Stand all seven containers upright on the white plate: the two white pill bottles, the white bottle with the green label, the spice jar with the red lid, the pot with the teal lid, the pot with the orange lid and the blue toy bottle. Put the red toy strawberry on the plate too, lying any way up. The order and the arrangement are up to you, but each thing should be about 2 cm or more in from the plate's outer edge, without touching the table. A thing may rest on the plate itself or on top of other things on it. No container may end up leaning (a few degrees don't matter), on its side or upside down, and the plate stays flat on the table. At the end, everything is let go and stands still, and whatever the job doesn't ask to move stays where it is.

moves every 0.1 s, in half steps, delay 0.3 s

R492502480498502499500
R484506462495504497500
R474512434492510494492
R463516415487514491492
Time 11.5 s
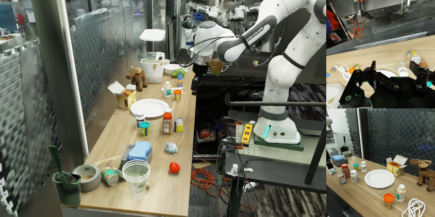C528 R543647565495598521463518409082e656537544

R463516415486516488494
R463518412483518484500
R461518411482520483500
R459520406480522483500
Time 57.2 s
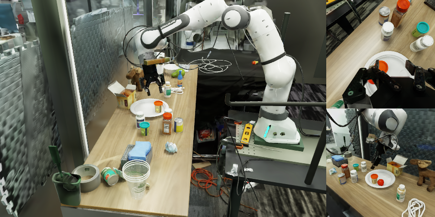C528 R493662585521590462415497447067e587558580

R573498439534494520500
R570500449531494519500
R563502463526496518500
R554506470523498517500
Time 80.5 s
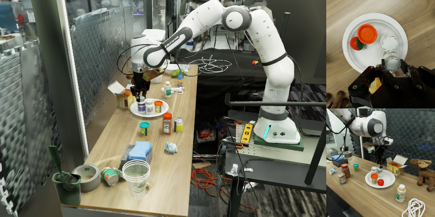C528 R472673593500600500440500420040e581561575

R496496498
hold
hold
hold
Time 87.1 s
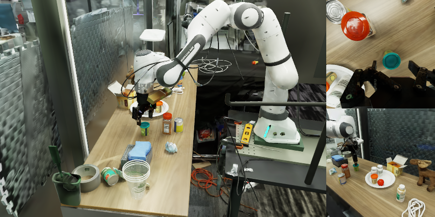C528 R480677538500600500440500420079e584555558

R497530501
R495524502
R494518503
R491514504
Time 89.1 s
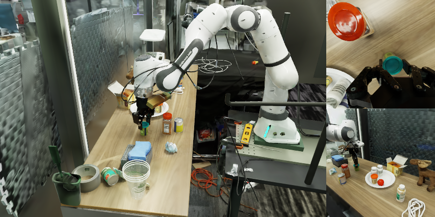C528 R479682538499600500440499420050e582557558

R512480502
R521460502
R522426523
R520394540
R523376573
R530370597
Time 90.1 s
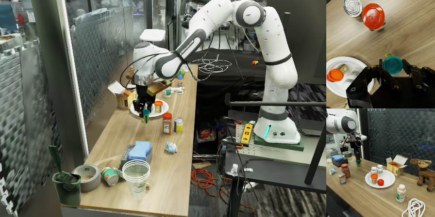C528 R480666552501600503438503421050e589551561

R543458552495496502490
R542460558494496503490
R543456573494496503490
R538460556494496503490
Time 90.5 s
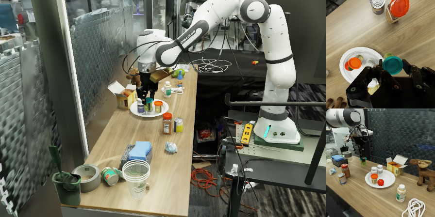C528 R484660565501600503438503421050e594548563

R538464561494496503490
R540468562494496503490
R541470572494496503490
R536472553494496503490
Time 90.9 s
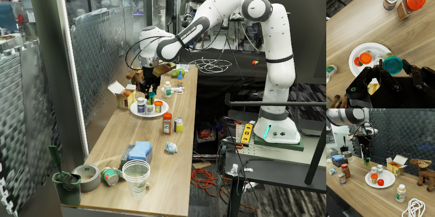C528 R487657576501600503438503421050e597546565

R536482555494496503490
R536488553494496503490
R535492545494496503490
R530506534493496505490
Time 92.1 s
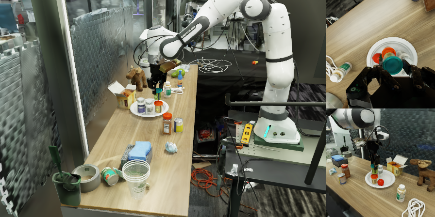C528 R495663595503600502438503421050e599546570

R503510499496496507490
R503506499496496507490
R501500498496496507490
R500496500495496509490
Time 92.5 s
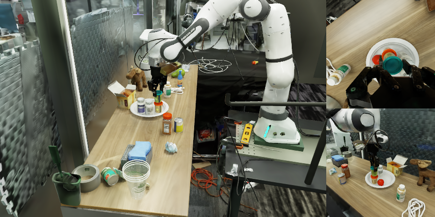C528 R495666594503600501439503421050e598546570

R500492500497496510490
R500492500497496510490
R500492500496498507490
R502492501496498507490
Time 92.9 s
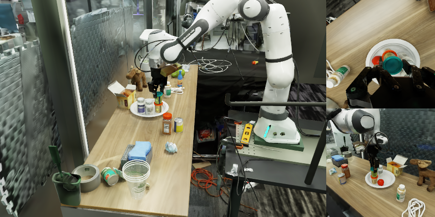C528 R495667594503600501439503421050e598547570

R503492499496498507490
R505492498
R507492495
R506492494
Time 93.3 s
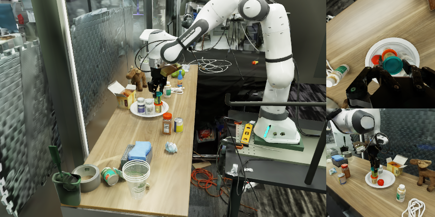C528 R495667595501600501439501421050e598547570

R502492492
R498492495
R499496497
hold
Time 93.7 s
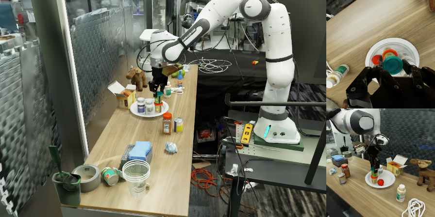C528 R496666595499600500440500420050e599546570

hold
hold
hold
hold
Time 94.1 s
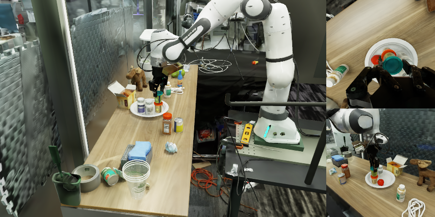C528 R496666594499600500440499420050e600545570

hold
R497508501
R496514500
R496514500501500498522
R495512502501500498522
R493510501500500500522
R492508503500500500515
R502488501500500500507
R509468500
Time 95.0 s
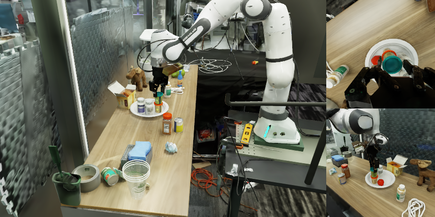C528 R496666594499600500440499420066e600545570

R512452524
R514440546
R519446571499500497483
R520458587499500497483
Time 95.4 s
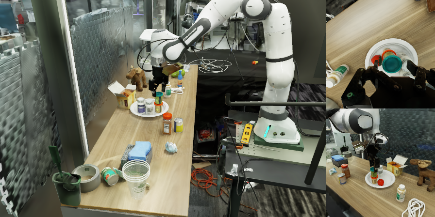C528 R496664595499600500440499420073e601545570

R519472593499500497486
R520486594499498497495
R520494594
R520500594
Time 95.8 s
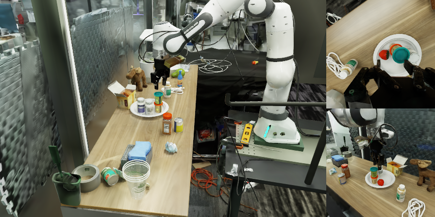C528 R499658606498600500439499421055e604544571

R512502567
R509508568
R509514573
R511516583
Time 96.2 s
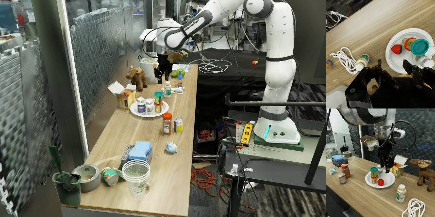C528 R503656620498600501439499421055e605544574

R507514567
R505516564
R502518556
R502518553
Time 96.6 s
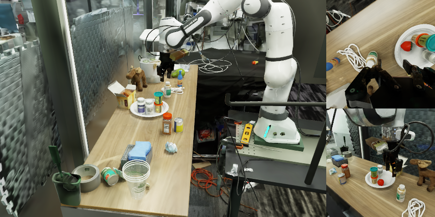C528 R506658630498600501439499420055e605545577

R501518550
R498514542
R497514535
R496514529
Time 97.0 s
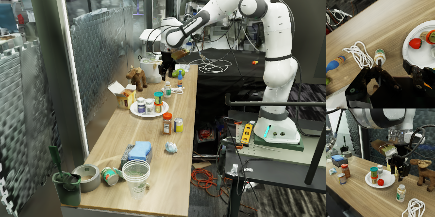C528 R508659637498600501439499420055e604546580

R495516527
R495516527
R495518527
R497518528
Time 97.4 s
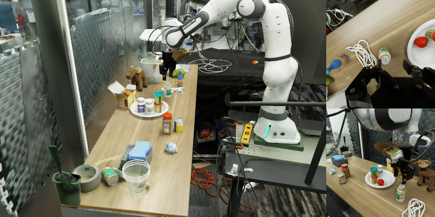C528 R509661640499600500440499420055e603547582

R494514524
R491510520
R489508517
R490506515
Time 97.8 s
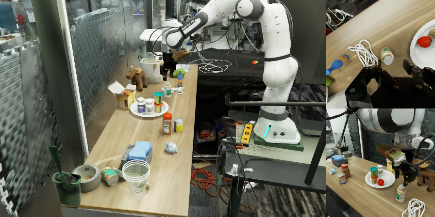C528 R509662642499600500440499420055e602548583

R491506513
R491506513
R492506511
R494506506
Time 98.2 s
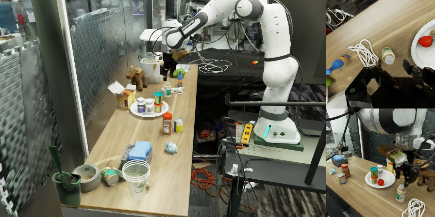C528 R509663643499600500440499420055e602548583

R496504500
R497500496
R500498496
R504496497
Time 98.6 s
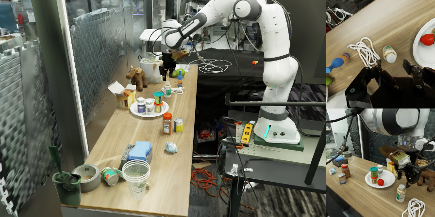C528 R508664645499600500440499420055e601549584

R505496498
R505498498
R504498497
R504498497
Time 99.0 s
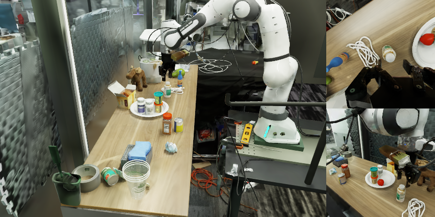C528 R508664644499600500440500420055e600550584

R503498499
R503498499
R503498499
R503498499
R503498499
R503498499
R503498499
R503498499
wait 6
R500512500
R497522501
R495528502
R492526503
R491528504
R490530506
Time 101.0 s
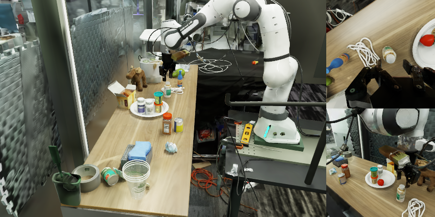C528 R509664644500600499440500420055e600550584

R490534506
R490534506
R490536506
R487530507
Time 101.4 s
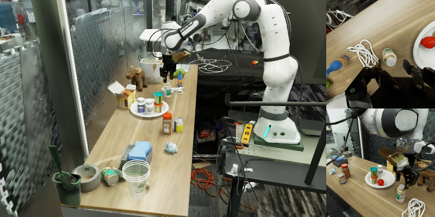C528 R510666643501600499440500420055e600550584

R486524509
R485518510
R485514510
R485514510
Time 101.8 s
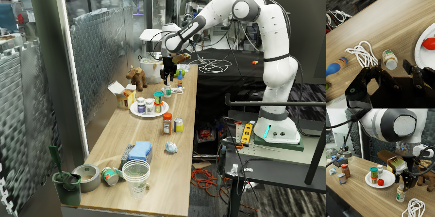C528 R510669643501600499440500420055e599550584

R487514507502502501460
R490512506502502501460
R493506505502502501460
R494500503502500501460
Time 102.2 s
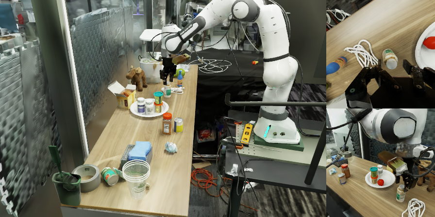C528 R509670643500600499440499420053e599551585

R496496503500500500466
R501502498499500497472
R501500498499500497473
R501500498501500498473
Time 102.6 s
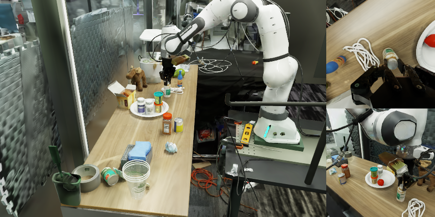C528 R508671644499600500440499420027e598551585

R506482494
R511462488
R494442472
R479422457
R462418439
R453422430
R451432429
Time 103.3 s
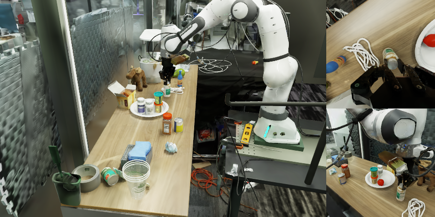C528 R507668642499600500439499421027e598551584

R452446432
R451454434
R450460435
R448470432
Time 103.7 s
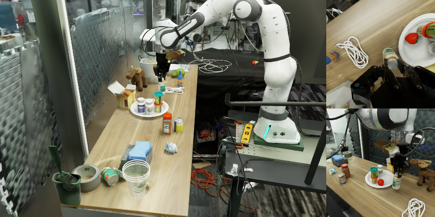C528 R498659631498600499439499421027e598549580

R446480431
R455490444
R461508454
R465524463
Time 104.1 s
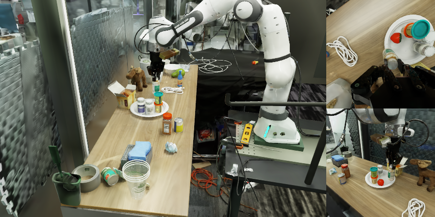C528 R489655620498600499439498421027e596550578

R475540478
R483546489
R488544501
R491536504
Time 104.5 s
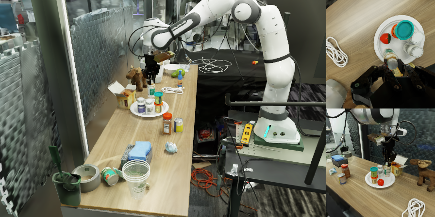C528 R484658612500600499439499421027e592552577

R493518505
R495512504
R498506504
R500508504
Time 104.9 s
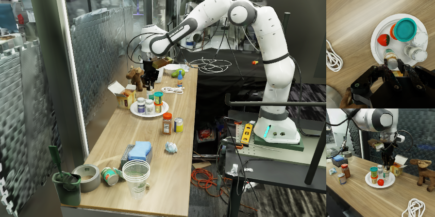C528 R484666612501600498439499421027e589554577

R501510503
R504514502
R506514501
R506510501
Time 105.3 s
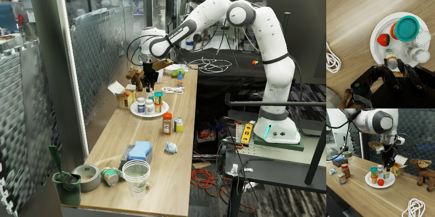C528 R483668612500600499439499421027e588555578

R506504501
R505498503
R505494503
R505494503
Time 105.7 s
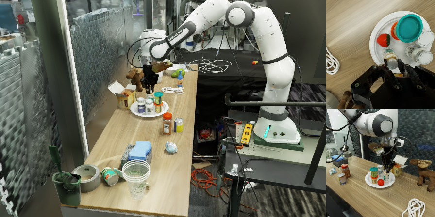C528 R483670612501600498439499421027e588556578

R506494501
R507494499
R508492497
R506492497
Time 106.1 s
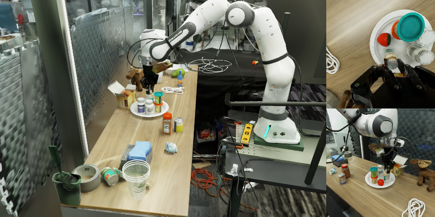C528 R483671612500600500439500420027e588556578

R506492497
R504494497
hold
hold
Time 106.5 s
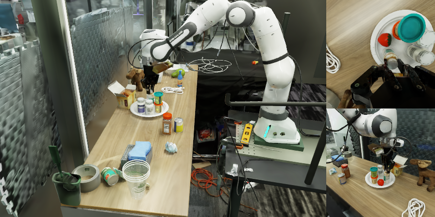C528 R484670612500600500440500420027e588555578

hold
hold
hold
hold
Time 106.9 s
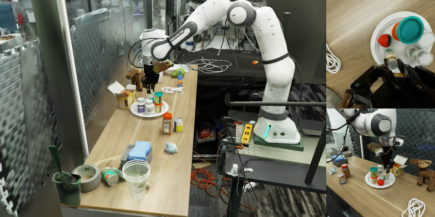C528 R484669612500600500440500420027e589555578

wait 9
R499508502
R498512504
R499514502498500499522
R499512502498500499522
R497508501500500500522
R496504500499500502514
R504482497499498502506
R512462495
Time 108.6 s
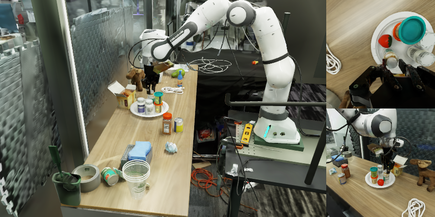C528 R485670612500600500439500421043e589555578

R520448509
R527438521
R542444545499498497494
R551454563497498496494
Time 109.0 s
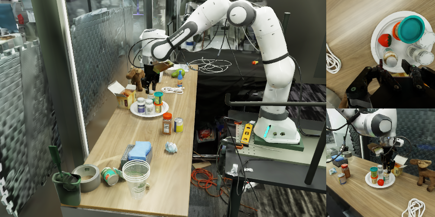C528 R484668613498600501439500421049e590554578

R549468562497496496500
R554478565496496495500
R559482565496496495500
R562482567495496497500
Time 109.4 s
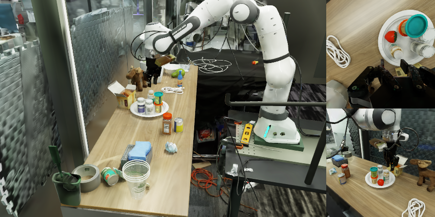C528 R488661622498600502438500421043e593552579

R550484547495496497500
R553484546495496497500
R554484547494496499500
R560484557494496499500
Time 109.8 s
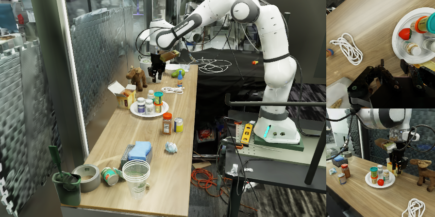C528 R494659634499600502438501421043e596551582

R553486541494496499500
R554488544494496499500
R555490545494496499500
R560490554494498499500
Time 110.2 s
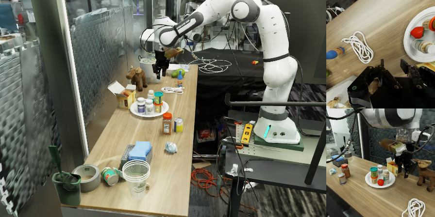C528 R501658644499600503439502421043e598551584

R549490540493498501500
R550490542493498501500
R550488547493496501500
R554488556493496501500
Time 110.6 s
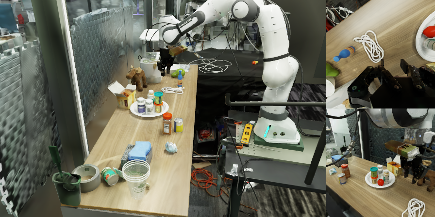C528 R507658653500600503438502421043e600551586

R543488543493496501500
R543490547493496501500
R540490553493496501500
R544492562493496501500
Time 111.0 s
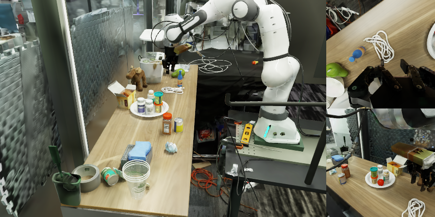C528 R515658663500600503438502421043e602551589

R533494549493496501500
R528500549493496501500
R521504543493496501500
R517508541493496501500
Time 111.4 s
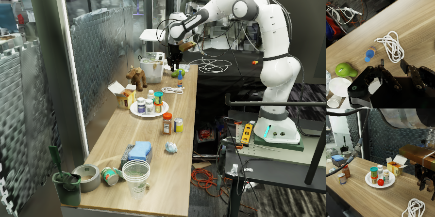C528 R522657672500600503438502421043e604551591

R514508537493496501500
R509506530493496501500
R506506523493496501500
R504506518493496501500
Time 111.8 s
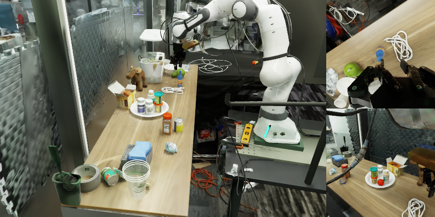C528 R527658678500600503439503421043e605552593

R503506515493498501500
R501506514492498503500
R501506514492496503500
R503508515493496501500
